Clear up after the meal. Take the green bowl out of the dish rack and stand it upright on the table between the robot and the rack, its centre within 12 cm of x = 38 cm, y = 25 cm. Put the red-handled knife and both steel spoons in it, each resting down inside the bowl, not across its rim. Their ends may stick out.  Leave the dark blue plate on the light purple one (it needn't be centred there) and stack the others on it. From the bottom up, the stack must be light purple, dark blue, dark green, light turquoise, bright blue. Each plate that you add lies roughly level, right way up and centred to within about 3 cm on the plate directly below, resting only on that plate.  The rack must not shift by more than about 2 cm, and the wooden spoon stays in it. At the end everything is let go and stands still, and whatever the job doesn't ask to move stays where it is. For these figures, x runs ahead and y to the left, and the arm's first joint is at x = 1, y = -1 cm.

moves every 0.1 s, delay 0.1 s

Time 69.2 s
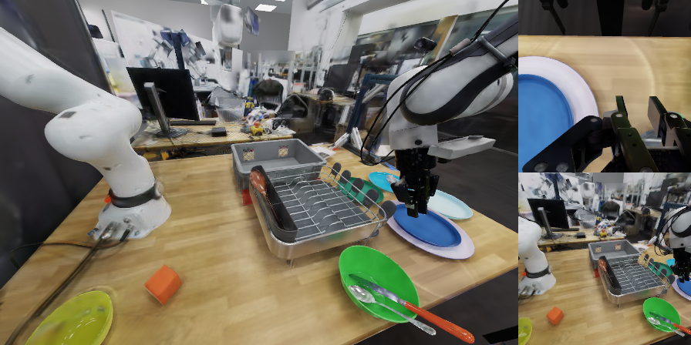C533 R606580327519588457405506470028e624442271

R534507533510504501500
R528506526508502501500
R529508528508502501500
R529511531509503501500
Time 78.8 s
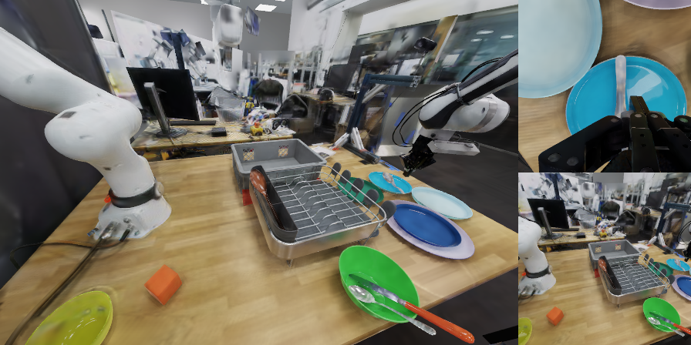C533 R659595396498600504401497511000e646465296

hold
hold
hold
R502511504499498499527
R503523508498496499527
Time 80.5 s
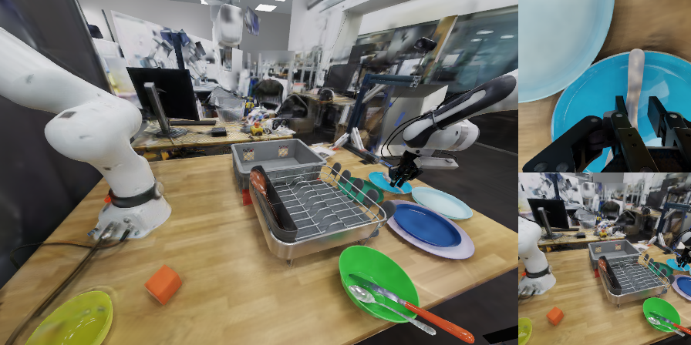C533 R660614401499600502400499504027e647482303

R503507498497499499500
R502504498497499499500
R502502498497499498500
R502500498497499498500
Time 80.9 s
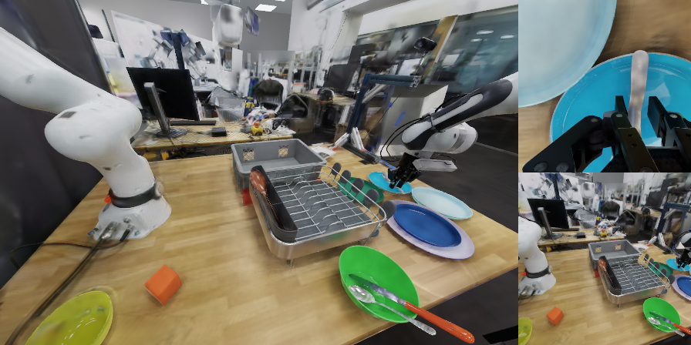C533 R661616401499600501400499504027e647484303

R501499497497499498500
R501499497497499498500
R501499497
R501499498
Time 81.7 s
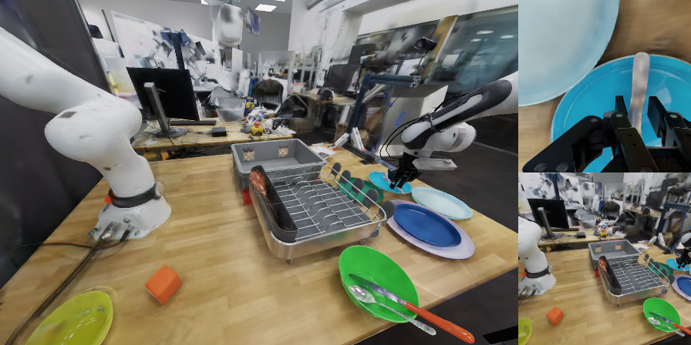C533 R661615400500600499400500502027e647485303

R500500500500500500473
R500500500500500500473
R500500500500500500476
R500500500500500500485
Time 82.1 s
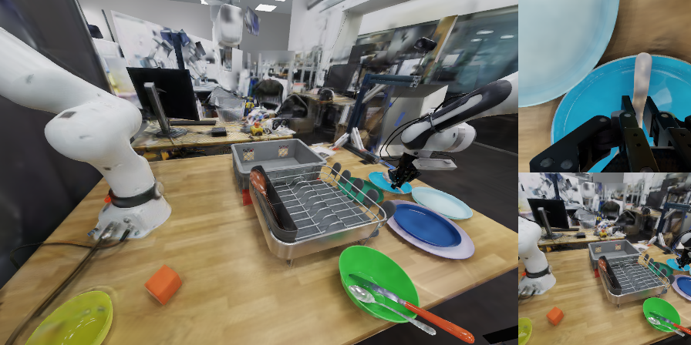C533 R661615400500600499400500503014e647485303

R500500500500500500488
R500500500500500500488
R500500500500500500488
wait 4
R500487500
R500475499
R498456496
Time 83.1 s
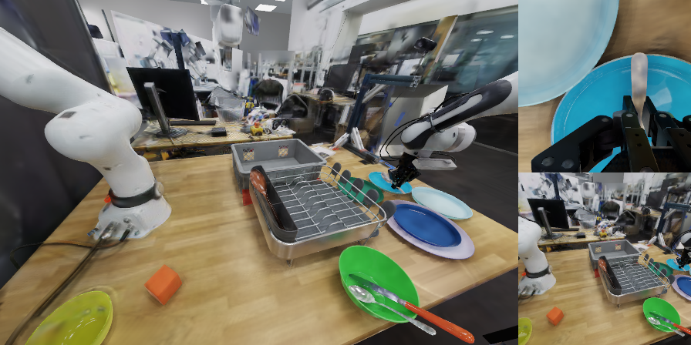C533 R661615401500600499400500503013e647484303

R496439492
R494437486
R493442480
R495461478
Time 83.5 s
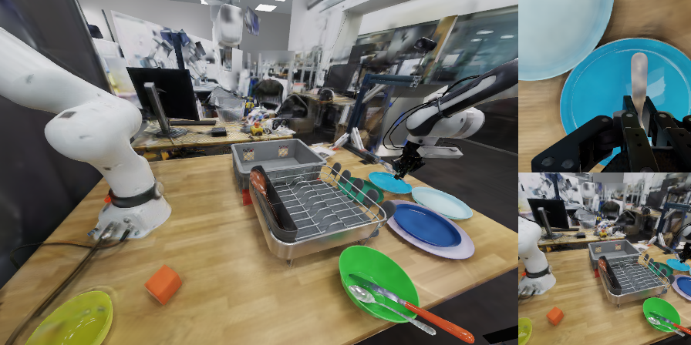C533 R660602403500600500400500503013e647477301

R497479478
R499491481
R500496484
R500496487
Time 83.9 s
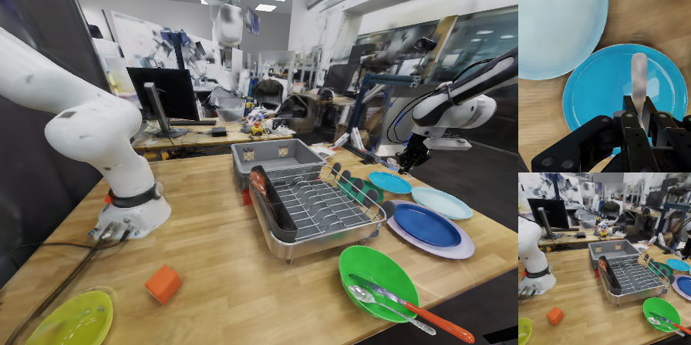C533 R659595401500600499400500503013e646471298

R499494489
R499494491
R499496493
R500499495
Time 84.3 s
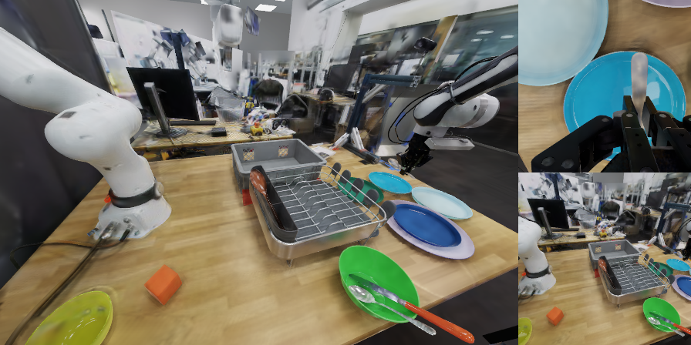C533 R659594398500600498400500503013e646469298

R501501498
R501503500
R501503502
R500502503
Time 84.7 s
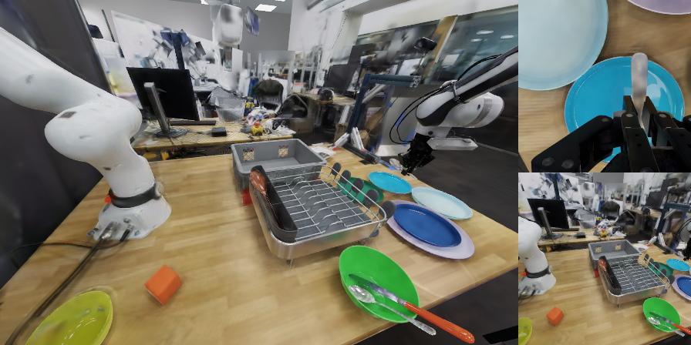C533 R659594397500600499400500503013e646467297

R500501503
R500501503
R500501503
R500501503
R500501503
R500501503
R494499489498498499490
R488497475496497499490
R488497475496497499490
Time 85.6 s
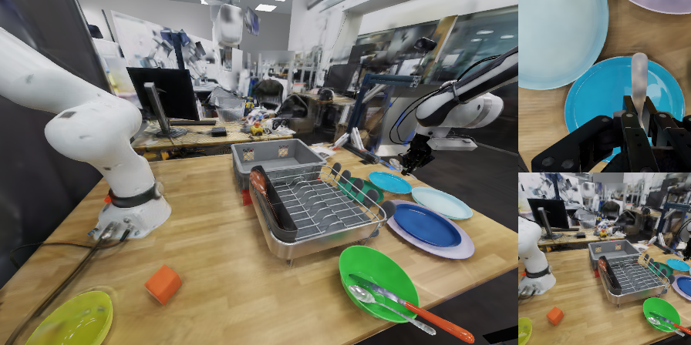C533 R659594397501600498400501502013e645467296

R485494464494497499490
R485489456493496499490
R484487448492496498490
R488487455493497499490
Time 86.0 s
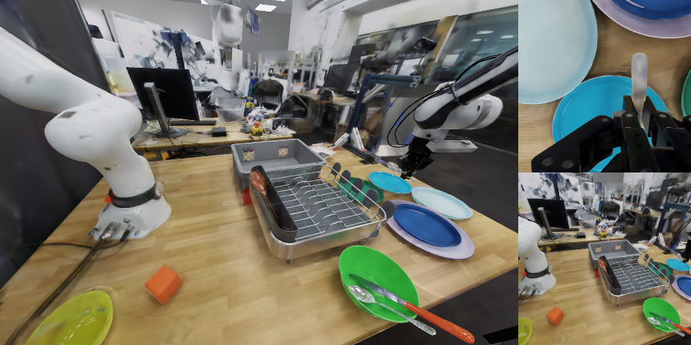C533 R654595390503600494400502498013e643464295

R487485451492497499490
R487484448491496499490
R486484443490496498490
R489485452492497499490
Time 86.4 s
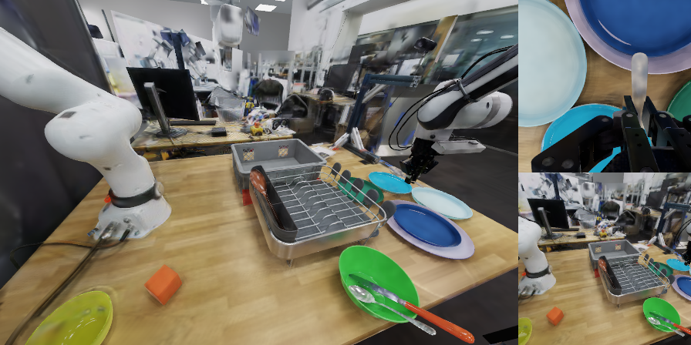C533 R650593379505599489400504493013e641458291

R488484451492497499490
R487483449491496499490
R486482444490496498490
R489484454492497499490
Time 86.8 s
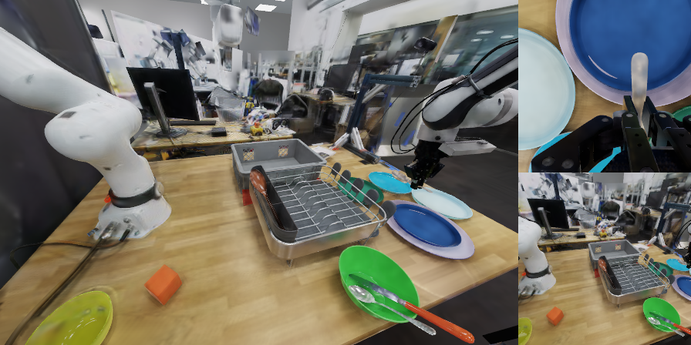C533 R646591368507598482401505488013e639452286

R487483453492497499490
R487483451492497499490
R485482446491496498490
R488483455493497499490
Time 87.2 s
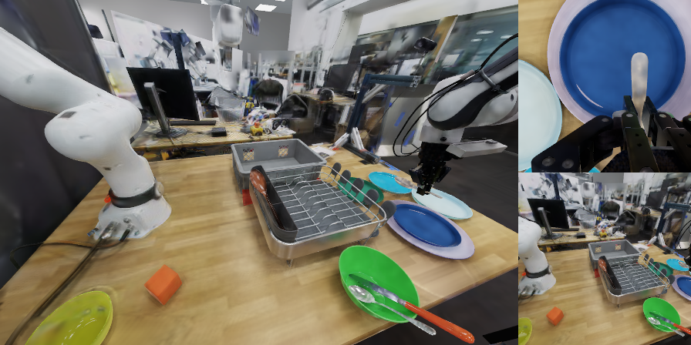C533 R641588357509597476401506484013e637448282

R486482455493497499490
R485482453492496499490
R483481448491496498490
R485483457493497499490
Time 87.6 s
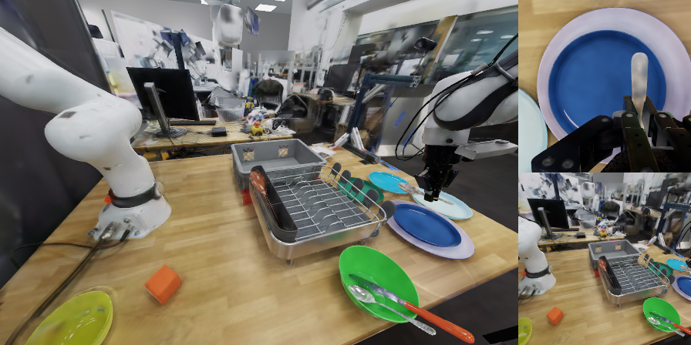C533 R637586346512595470402506479013e635444277

R483483457493497499490
R481482455492496499490
R479482451491496498490
R483484460493497499490
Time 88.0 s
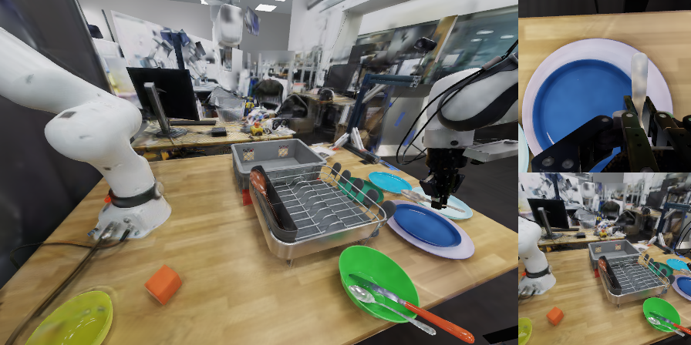C533 R632583335515592465403506475013e634440272

R481484459493497498490
R480483458493496498490
R477482454492495498490
R481484462493496499490
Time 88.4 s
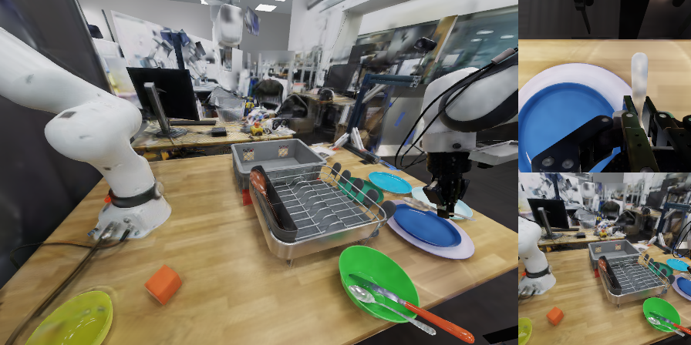C533 R625581325518590460405506471013e632438269

R479484462493497499490
R478485461493497498490
R474485458492496498490
R478486465493497499490
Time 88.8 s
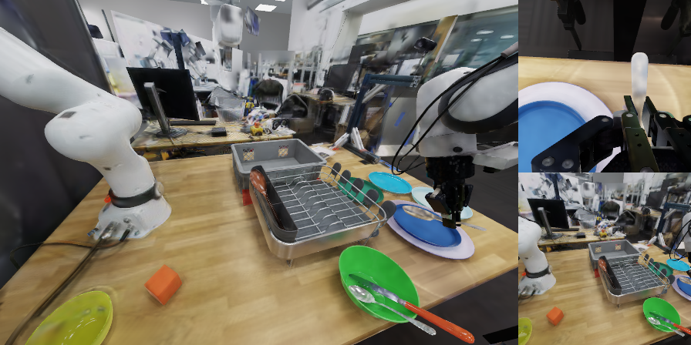C533 R618579316522587455406506466013e631436266

R475487465493497499490
R472488465492497499490
R466489461491497499490
R471490468492499500490
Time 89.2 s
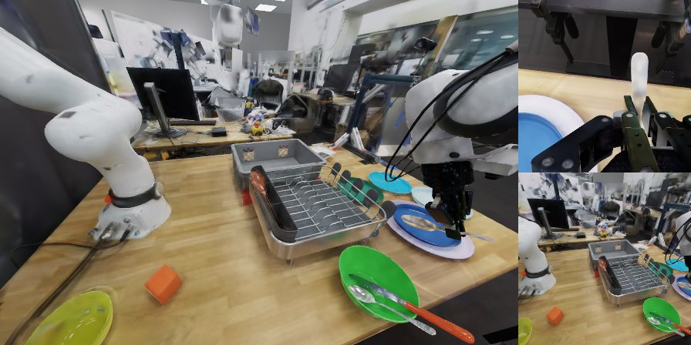C533 R611578307527583452409507460013e628436264

R468493469492499500490
R466495471491498499490
R461498469490498499490
R466499476492499499490
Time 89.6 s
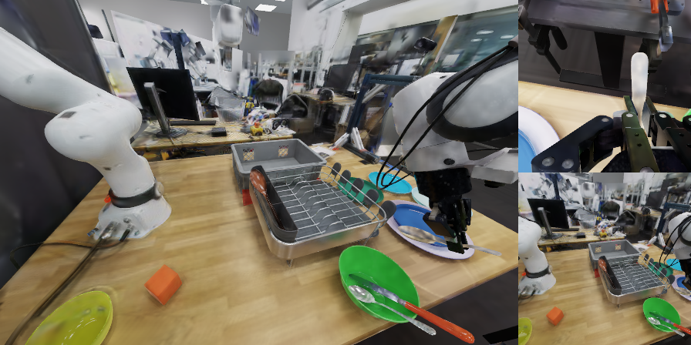C533 R603577299530580449410505456013e625436263

R463505479491499499490
R461509480490498499490
R457512480489498498490
R457520482488497498490
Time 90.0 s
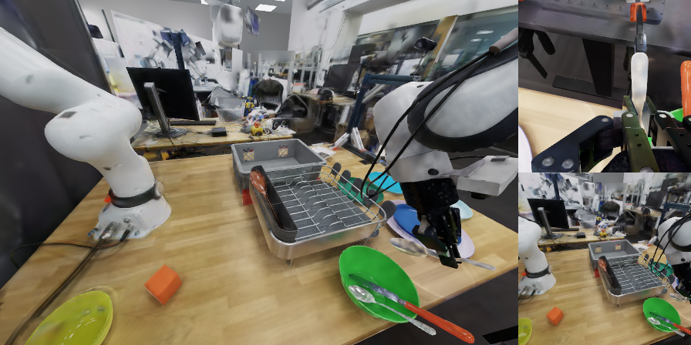C533 R593579293533577446412504452013e620440265

R460525485489498498490
R468524489490499498490
R477523493491500498490
R484520495492501499490
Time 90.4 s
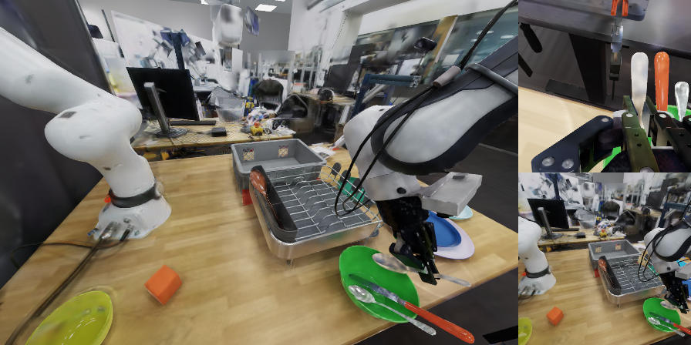C533 R584587289538573443415503448013e613447270

R488517496493501499490
R490513496494501500490
R491509496494501500490
R491505496495501501490
